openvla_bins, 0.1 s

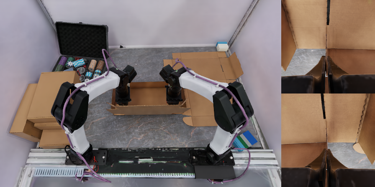R 168 66 865, 5 43 90, 100 2 -7, 1. L -89 70 873, 1 46 89, 100 -4 2, 1. Camera 852, -3 -49 -87

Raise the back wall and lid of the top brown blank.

128 128 131 123 128 128 0 128 128 131 123 128 128 0
